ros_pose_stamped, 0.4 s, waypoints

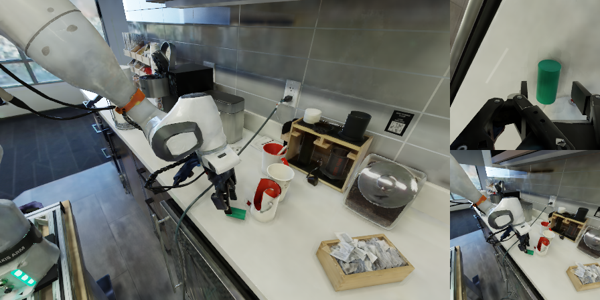R 524 -262 55, 15 -24 -96, 82 57 -1, 55. Camera 246 -573 521, 53 65 -54, 78 -62 1
pose: {position: {x: 0.5237, y: -0.2619, z: 0.0548}, orientation: {x: 0.459, y: 0.877, z: -0.070, w: 0.124}}
gripper: {position: 0.0555}

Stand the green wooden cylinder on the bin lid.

pose: {position: {x: 0.5331, y: -0.2699, z: 0.0272}, orientation: {x: 0.453, y: 0.880, z: -0.064, w: 0.130}}
gripper: {position: 0.0556}
